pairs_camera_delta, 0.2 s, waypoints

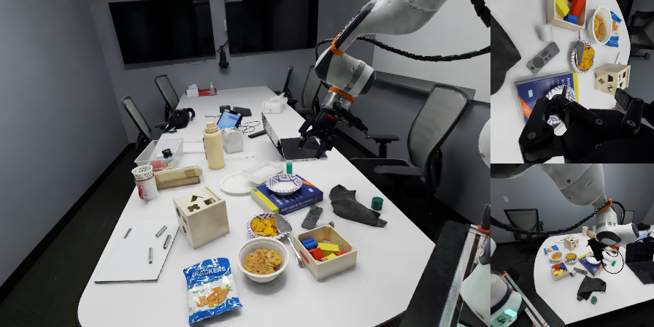R 222 -35 917, -48 87 8, -79 -39 -48, 88. Camera 618, -9 -90 -42

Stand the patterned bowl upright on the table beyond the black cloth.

position x=+18 y=+57 z=+120 rotation rx=-0.1 ry=+4.7 rz=+19.0
